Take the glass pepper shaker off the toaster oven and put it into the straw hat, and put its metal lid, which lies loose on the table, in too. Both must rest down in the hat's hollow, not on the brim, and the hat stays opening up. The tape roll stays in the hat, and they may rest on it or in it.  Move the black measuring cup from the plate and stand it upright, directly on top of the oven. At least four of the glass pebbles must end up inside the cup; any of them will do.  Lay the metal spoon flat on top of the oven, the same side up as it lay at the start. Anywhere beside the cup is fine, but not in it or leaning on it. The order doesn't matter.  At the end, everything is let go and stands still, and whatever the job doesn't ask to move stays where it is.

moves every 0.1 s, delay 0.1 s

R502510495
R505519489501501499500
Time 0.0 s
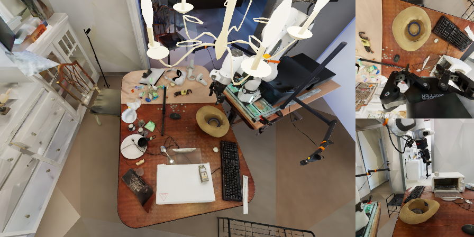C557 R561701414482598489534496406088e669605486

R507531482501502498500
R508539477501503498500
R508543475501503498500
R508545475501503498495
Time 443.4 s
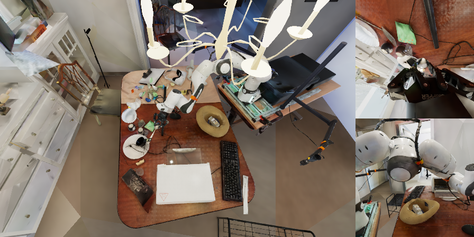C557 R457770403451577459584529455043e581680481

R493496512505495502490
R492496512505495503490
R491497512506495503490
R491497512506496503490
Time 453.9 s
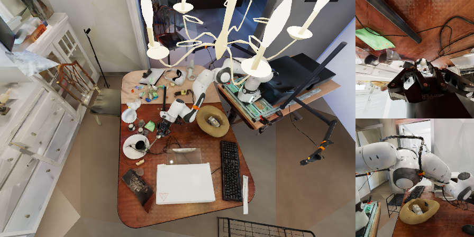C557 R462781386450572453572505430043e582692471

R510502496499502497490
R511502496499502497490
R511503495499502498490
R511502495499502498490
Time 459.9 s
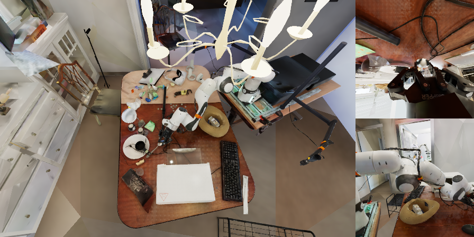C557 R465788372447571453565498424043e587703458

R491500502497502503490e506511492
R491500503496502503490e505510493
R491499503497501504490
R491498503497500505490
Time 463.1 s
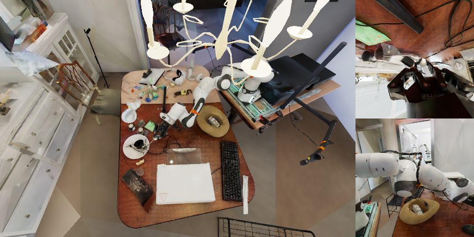C557 R455780381440559446567501426043e585704464

R499502505
R499500502
hold
hold
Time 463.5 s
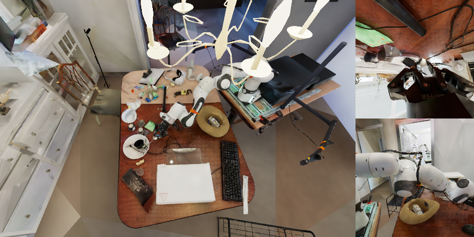C557 R455781383440560447567502426043e585704464

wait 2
R500501499
R499502499498500502490
R499504499497500502490
R498505499496500503490
R498507501495501503490
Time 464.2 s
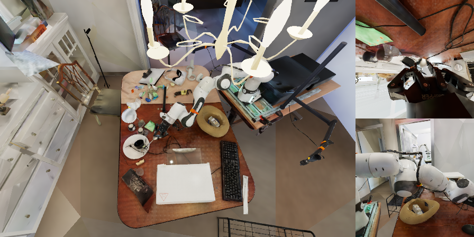C557 R456780381440559446568502427043e585705464

R496508503496501503490
R495508505496502503490
R494508506497502504490
R493507508498502504490
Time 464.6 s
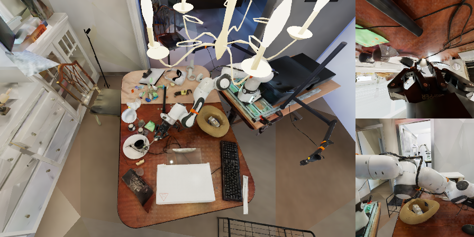C557 R456781380440557443569500428043e586707465

R494507511499501504490
R494506514500500504490
R494505517501499503490
R495504518501498503490e497501512
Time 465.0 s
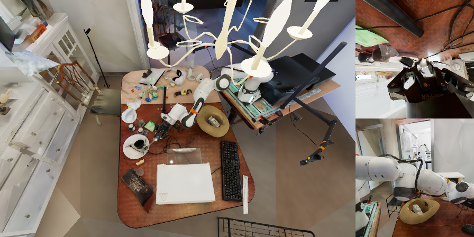C557 R456782381439555442570501428043e586708465

R498503517501497503490
R500502515502496502490
R500499513502496501490
R500497512503496500490
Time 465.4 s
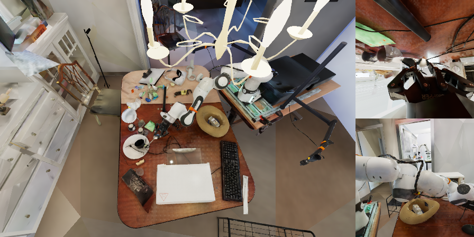C557 R455783385440555442572505431043e585708468

R500495512503496499490
R501495512504496499490
R501496513505495499490
R501497514506495498490
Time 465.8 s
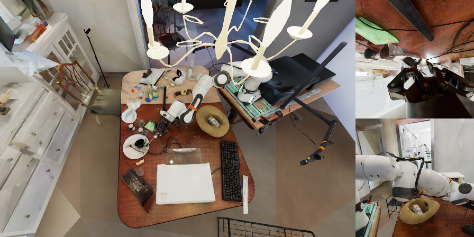C557 R455781387441556442574508433043e584705472

R501498514506494498490
R501498515506494498490
R500497514506494499490
R500497514506494499490e496484509
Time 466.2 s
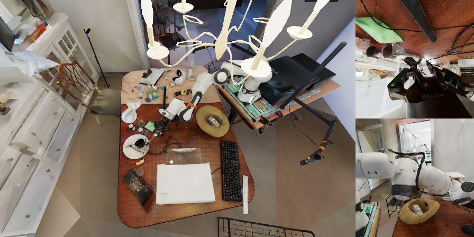C557 R455780391444559442577510437043e582701475

R500497514506494499490e497484508
R501498510505496499490
R500497508504496499490
R500497508504496499490
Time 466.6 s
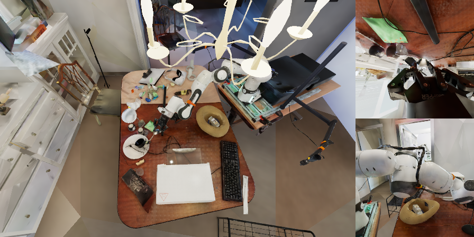C557 R455779394446561442579514440043e582698477

R500498508504496499490
R499498509504496499490
R499497510504496499490
R499497508504496499490
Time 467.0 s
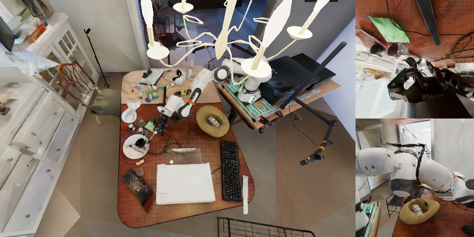C557 R454778396448563443581516443043e581696477

R500498506503497499490
R501499504502498499490
R501500502
hold
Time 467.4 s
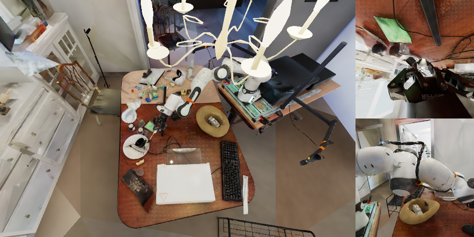C557 R454778397449564443582517445043e581695478

hold
R500499502
R499499502
hold
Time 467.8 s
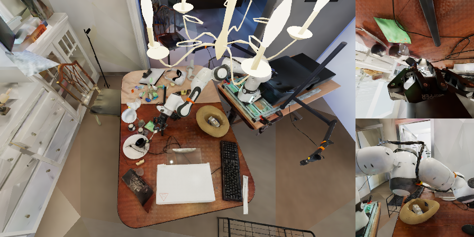C557 R454778397450565443582517446043e581695479

hold
hold
hold
hold
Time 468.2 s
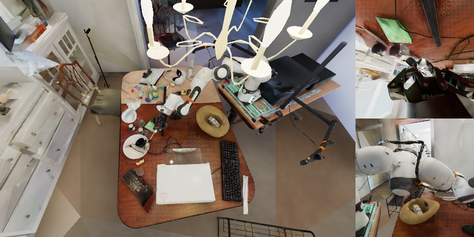C557 R454778398450565443583517447043e581695479

hold
R500501499498500500490
R499500501499499500490
R498499504500498501490
R497498507502496501490
R495497508503495502490
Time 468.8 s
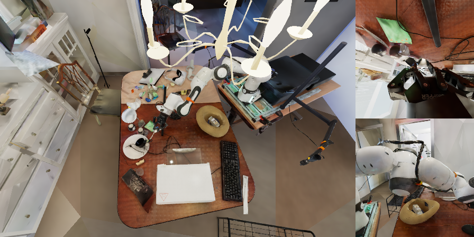C557 R454778398451566443583517448043e581695479

R494495509504494503490
R493493509504494503490
R492492508504494503490
R492492508504494503490
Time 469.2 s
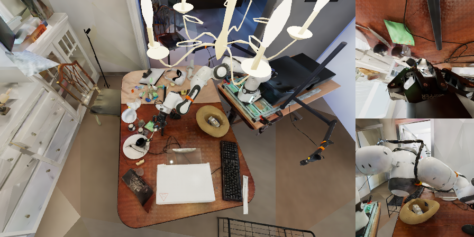C557 R454778401453568444586520452043e581694481

R491492508504493503490
R491493508504493504490
R491493508504493504490e500499495
R491493508504493504490e500499494
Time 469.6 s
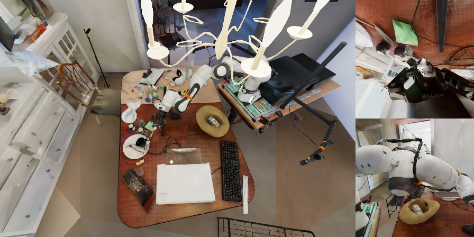C557 R452776405455570444588524459043e581693482

R491493507504494503490
R490493507504494503490
R491494504503496503490
R491495503503496503490
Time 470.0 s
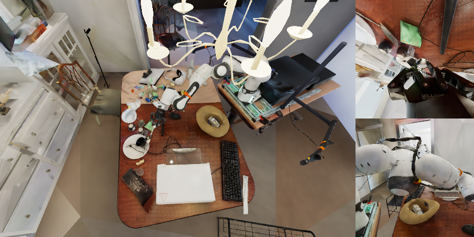C557 R451775407457571445589527465043e581693482

R491496502503495503490
R492496501503496503490
R491496502503496504490
R490496503503495504490
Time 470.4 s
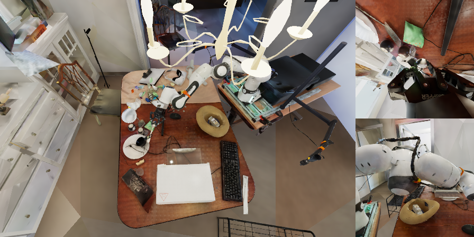C557 R449774409458572445590530469043e581693481

R492497503502496503490
R492498502501497503490
R494499499
R495501498
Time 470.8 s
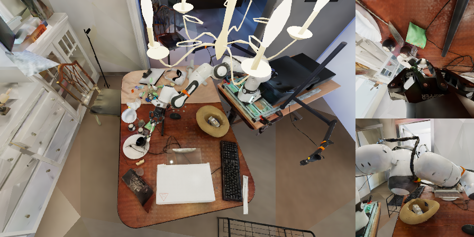C557 R448773410458573446591532473043e581693481

R495501497
R495501497
R496501497
R497502497
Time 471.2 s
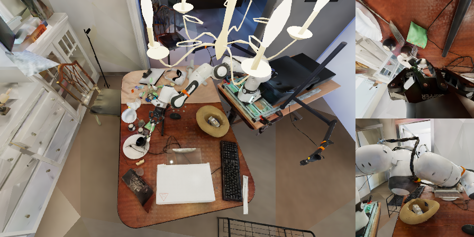C557 R448773410458573446591533474043e581693481

R498502499
R498501500
hold
hold
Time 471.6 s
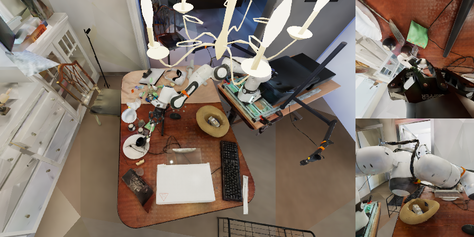C557 R447774410458572445591533474043e581695479

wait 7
R502499500501500499490
R502499500
R502499501
R502499501502500498490
R503499502503500498490
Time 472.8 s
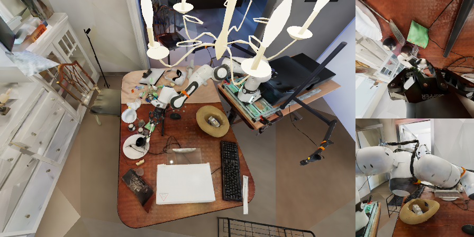C557 R447774409458572445591533474043e581695479

R503499503503501498490
R502499504503501498490
R503501504502501497490
R504502505502501497490
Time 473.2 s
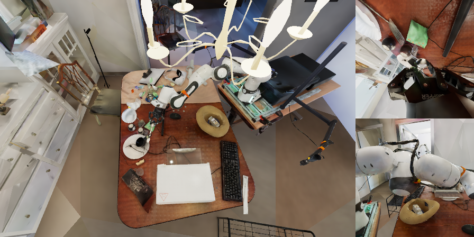C557 R448774409459573445591532474043e581695479

R503502505502502496490
R503502506501502496490
R503502506501502496490
R502501506501502497490
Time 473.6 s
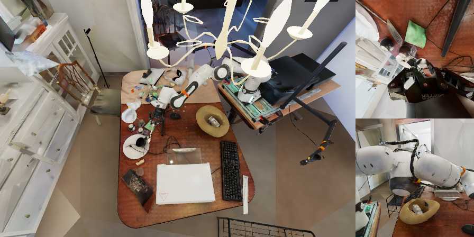C557 R449774409460573445592530474043e581695479

R502502506501502497490
R502502507501502497490
R502502507501502496490e499493498
R502503507501502496490e500493498
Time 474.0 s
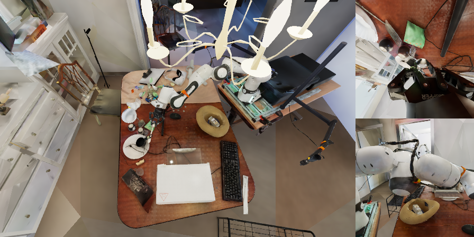C557 R449775409461574445592529473043e581694479

R502502506501501497490
R501501504
R501501504502500498490
R502502504
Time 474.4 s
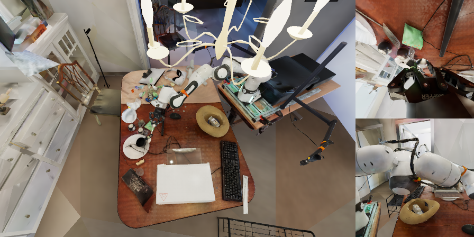C557 R450776410463574444593525472043e581694479

R501502505501500498490
R501502504
R501503504
R501504505500500498490
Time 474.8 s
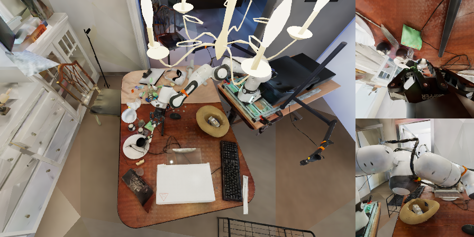C557 R451776410464575444593523472043e581694479

R501505505
R500504505
R499504506
R499504505
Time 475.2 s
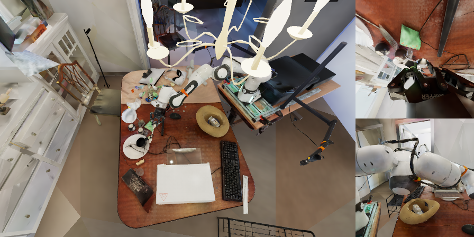C557 R451777410465575443593522472043e581694479

R499504505
R499503505
R499502503
R499501502
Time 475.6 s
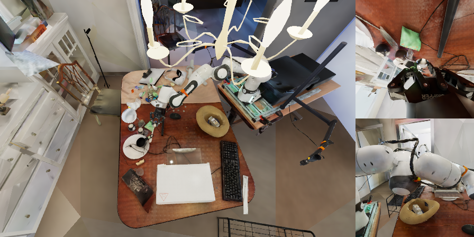C557 R451777411465575444593522472043e581694479

hold
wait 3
R501501499499501499490
R501502499
R502503499
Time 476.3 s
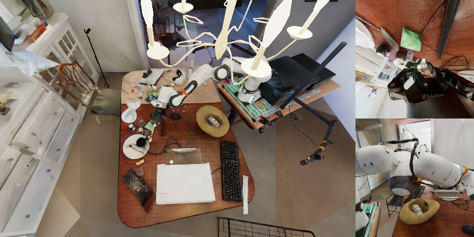C557 R451778411465575444593522472043e581695479

R502504500498500499490
R502504500498500498490
R502504500497500498490
R501503500497501498490
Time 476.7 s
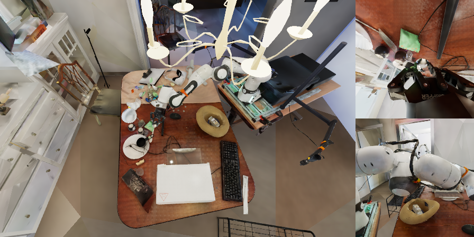C557 R452779411467575443594520471043e581695479

R501502499497501499490
R501502498497500499490
R501501498496500499490
R501501499496500499490
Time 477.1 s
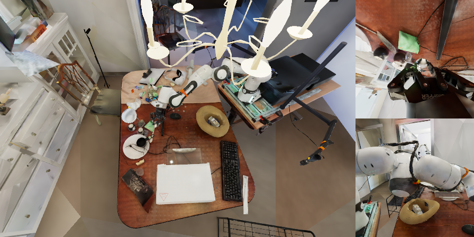C557 R452780412467575443594518471043e581696479

R501501499496500499490
R501502500497500499490e500500498
R502502499497500498490e500500498
hold
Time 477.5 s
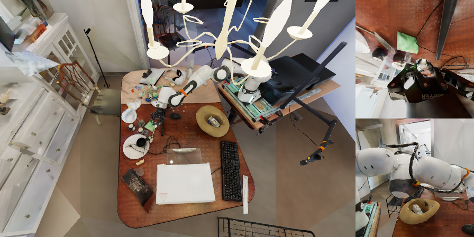C557 R452781412468573440594516470043e581697479

hold
hold
hold
hold
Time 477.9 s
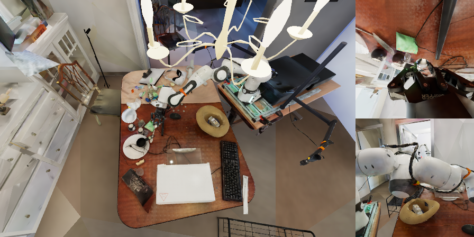C557 R453782411469573439594515470043e581698478

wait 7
R501501501
R501501501499501499490
R502502501
R502503501
